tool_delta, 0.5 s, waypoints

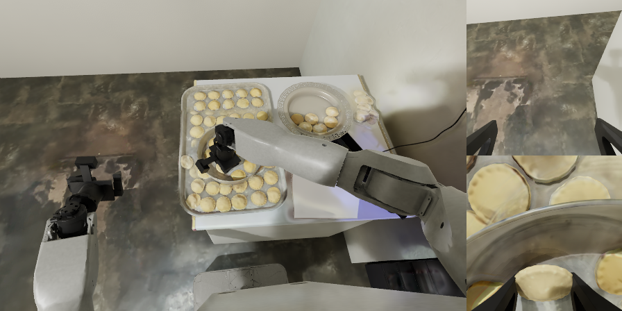R -30 781 351, -12 99 -9, -57 1 82, 45. L -393 669 270, -15 60 79, 99 13 9, 89. Base. Head -6 63. Camera 814, 1 89 45, 100 -1 0

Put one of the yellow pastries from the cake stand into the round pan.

R500500500500500500511 L500500500500500500500
